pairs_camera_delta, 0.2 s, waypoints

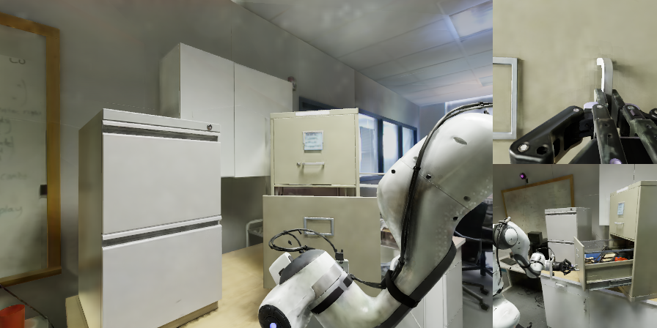R 222 312 713, 51 8 86, 0 100 -10, 11. Camera 525, -1 -100 1

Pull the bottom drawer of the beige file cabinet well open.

position x=-17 y=-1 z=-54 rotation rx=+0.2 ry=-1.5 rz=+0.5 grip=-11
